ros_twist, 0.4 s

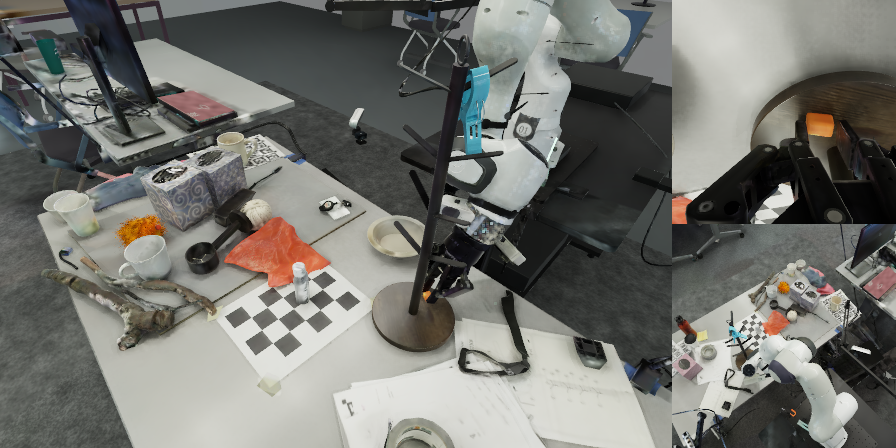R 579 76 35, 38 -19 -90, 45 89 0, 28. Camera 1091 308 657, -55 -54 -64, -71 71 0

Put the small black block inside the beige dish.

twist: {linear: {x: -0.026, y: 0.015, z: 0.072}, angular: {x: 0.00, y: 0.01, z: -0.01}}
gripper: {position: 0.040}
